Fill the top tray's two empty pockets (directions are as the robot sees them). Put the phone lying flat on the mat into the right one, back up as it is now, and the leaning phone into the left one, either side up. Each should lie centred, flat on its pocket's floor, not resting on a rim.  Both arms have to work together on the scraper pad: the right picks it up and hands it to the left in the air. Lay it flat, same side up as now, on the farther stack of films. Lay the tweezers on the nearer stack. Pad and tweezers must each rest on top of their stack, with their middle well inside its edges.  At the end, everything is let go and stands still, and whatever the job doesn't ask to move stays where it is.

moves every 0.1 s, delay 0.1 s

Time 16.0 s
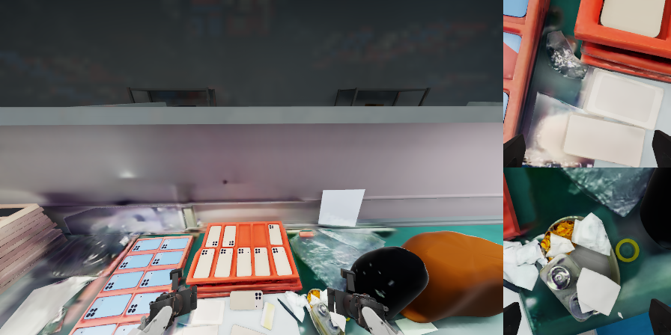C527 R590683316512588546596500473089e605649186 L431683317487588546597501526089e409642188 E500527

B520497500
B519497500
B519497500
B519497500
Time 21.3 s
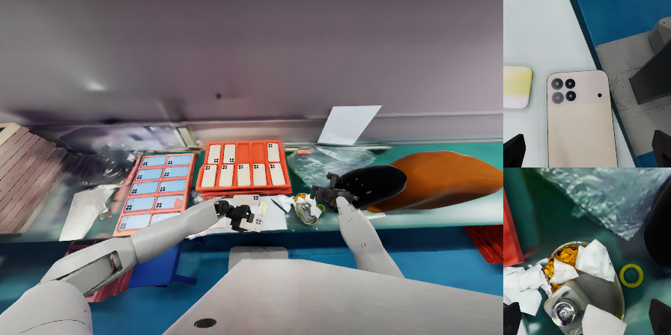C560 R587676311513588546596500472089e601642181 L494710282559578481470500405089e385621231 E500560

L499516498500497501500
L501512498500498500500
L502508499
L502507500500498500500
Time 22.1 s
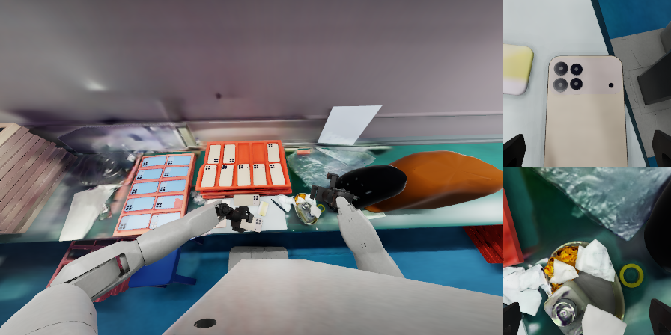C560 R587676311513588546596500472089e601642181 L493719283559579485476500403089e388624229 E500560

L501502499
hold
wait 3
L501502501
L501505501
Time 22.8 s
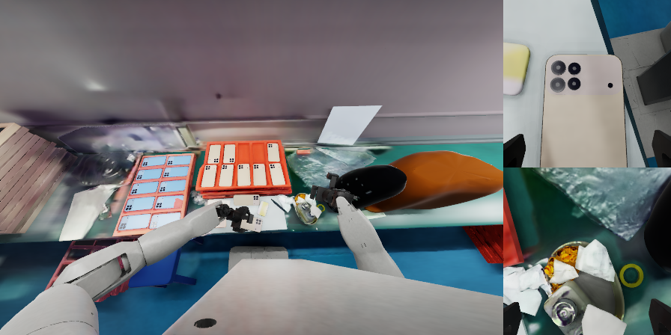C560 R587676311513588546596500472089e601642181 L493720283559579486476500403089e389625229 E500560

L501506501500501499500
L501505500
L501505501
L502505501501501500500
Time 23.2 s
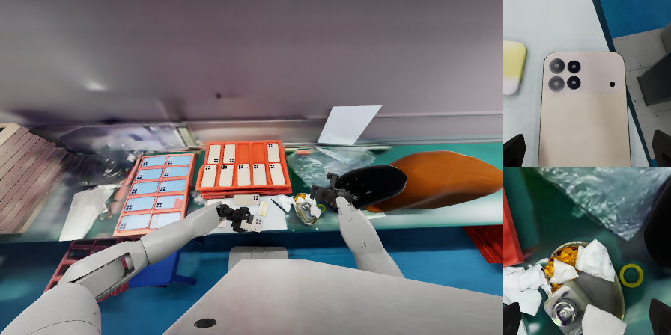C560 R587676311513588546596500472089e601642181 L493723283560579485476500403089e390626229 E500560

L502506501
L502504501
L501504502500501500500
L500505502
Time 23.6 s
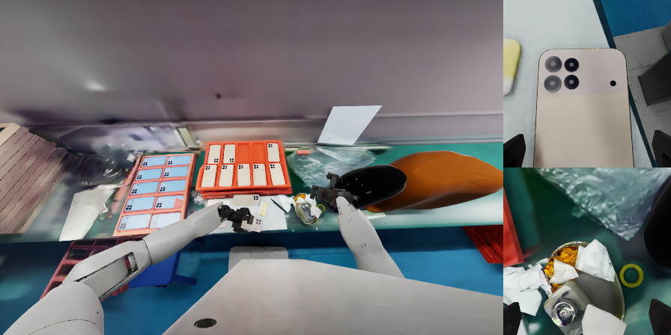C560 R587676311513588546596500472089e601642181 L494726283560579485475501403089e391627229 E500560

L500506503
L500504502
L501504501
L501505501
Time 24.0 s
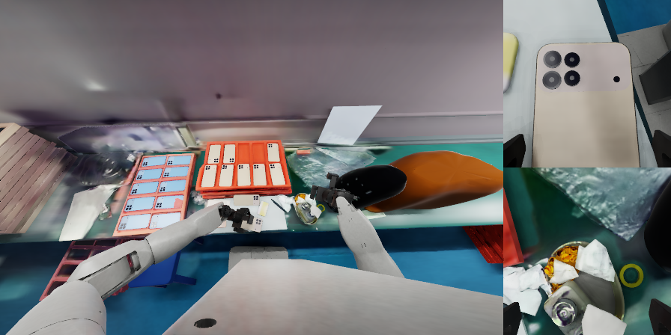C560 R587676311513588546596500472089e601642181 L494728283560579484474500403089e393628229 E500560

L501506501
L501504501
hold
hold
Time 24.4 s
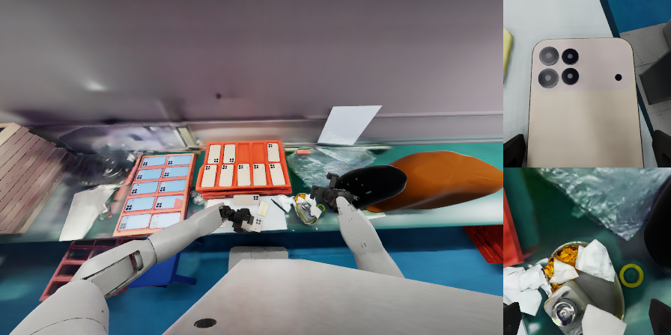C560 R587676311513588546596500472089e601642181 L494730283560579484474500403089e394629230 E500560

hold
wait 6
L500499500500501500473
L500499500500501500473
L500499500500500500485
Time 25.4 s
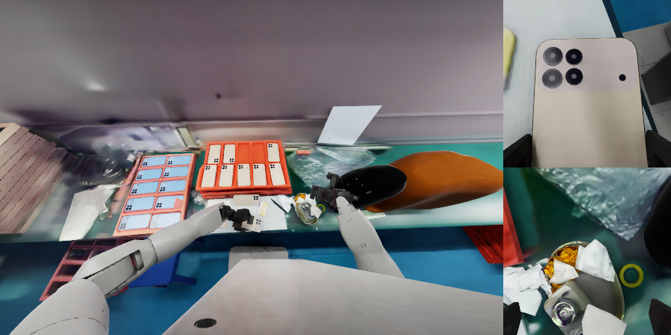C560 R587676311513588546596500472089e601642181 L494730284560579485474501404078e394629230 E500560

L500499500500500500485
L500499499500500500485
L500491500
L499483500
L501468503500494499490
L501457508500488497490
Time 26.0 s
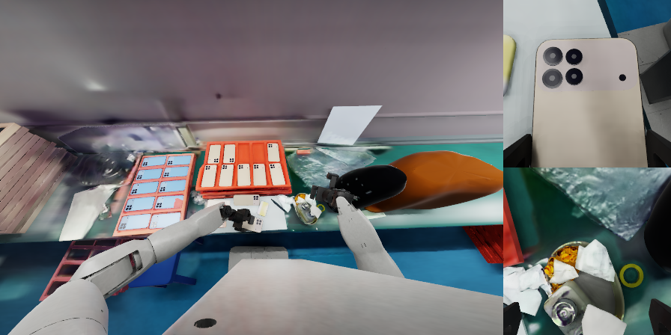C560 R587676311513588546596500472089e601642181 L495725283560579485476501403078e392627229 E500560

L501456512501483496490
L501462508500482496490
L502465503499482496490
L503465503499483496490
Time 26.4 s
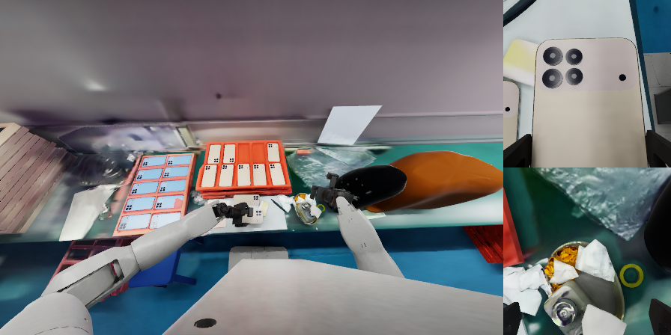C560 R587676311513588546596500472089e601642181 L494710290565576503502502400078e385623223 E500560

L503464506500482496490
L503464507500482496490
L504465509500482495490
L505467509499482495490e504504477
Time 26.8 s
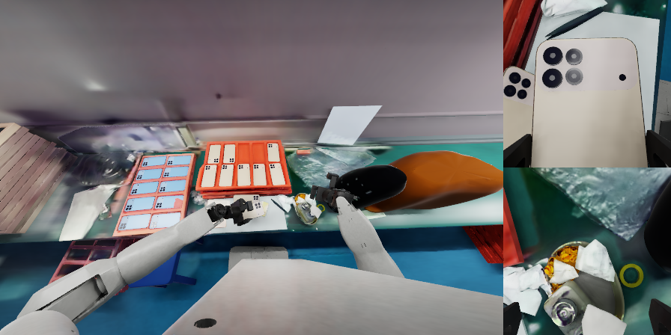C560 R587676311513588546596500472089e601642181 L495696295565573522529502404079e383622215 E500560

L506471515499482497490e510509479
L508474517499482497490
L514478522499483496490
L512480530499484497490
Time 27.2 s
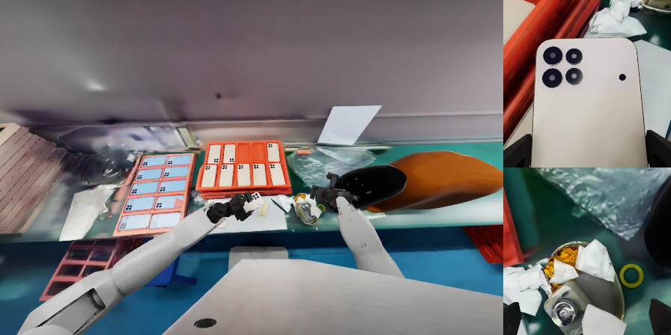C560 R587676311513588546596500472089e601642181 L495688302559572536551501414079e386625210 E500560

L508487524499489498490
L509492526500491498490
L508497531499490499490
L506496540499488500490
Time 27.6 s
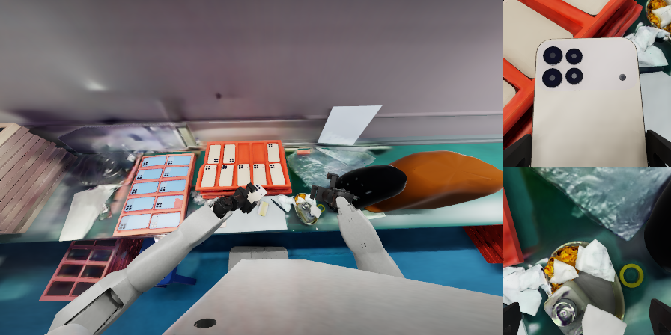C560 R587676311513588546596500472089e601642181 L498686313552573544566499425079e397633210 E500560

L508495542500488499490
L511495540500490499490
L510499539499490500490e529513523
L507496526499494499490e514505519
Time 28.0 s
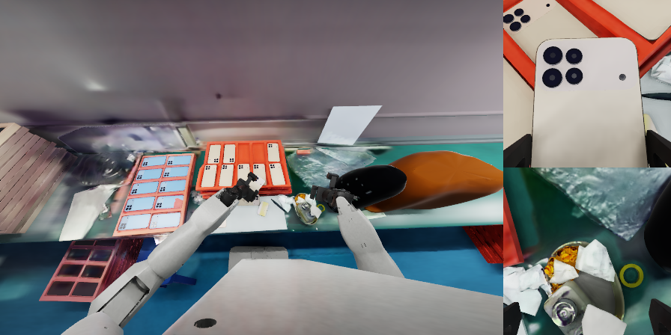C560 R587676311513588546596500472089e601642181 L499687326544574550576499435079e407640214 E500560

L506494528500494499490
L505497533499491500490
L504501541499489501490
L510496525500494498490e517503519
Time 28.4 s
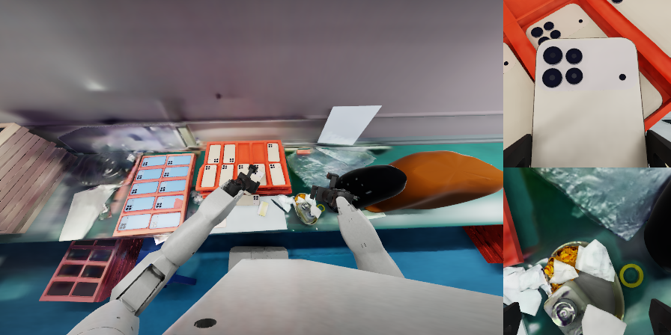C560 R587676311513588546596500472089e601642181 L500689338536576553583499444079e415643221 E500560

L511493525500494498490e514501521
L505497533500492501490
L499499544500489502490
L507494528500494499490
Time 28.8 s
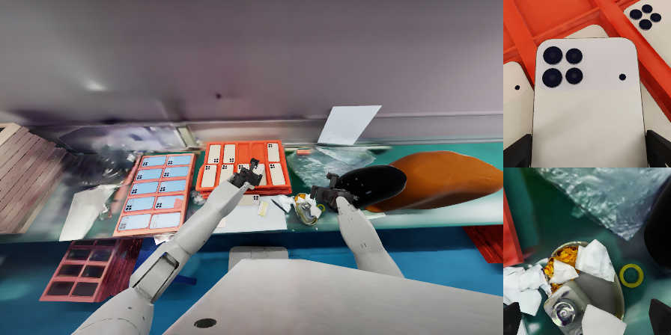C560 R587676311513588546596500472089e601642181 L501691348530578556589499454079e424645228 E500560

L512493525500494499490
L508498531499492500490e521498526
L504501540499489501490e524496533
L505493530501494499490
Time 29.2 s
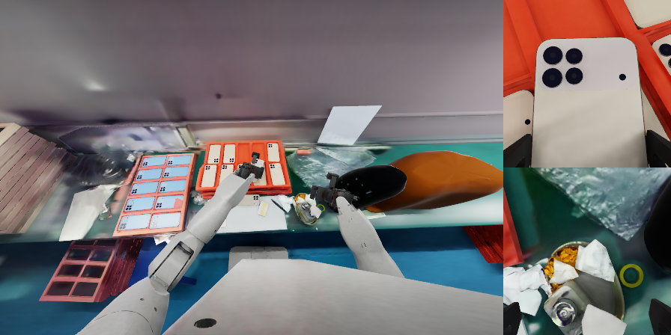C560 R587676311513588546596500472089e601642181 L504693359523579556593499464079e435646235 E500560

L505490531501493499490
L507497533499492500490
L508501539499489501490e529491533
L509495526500494499490e513491525
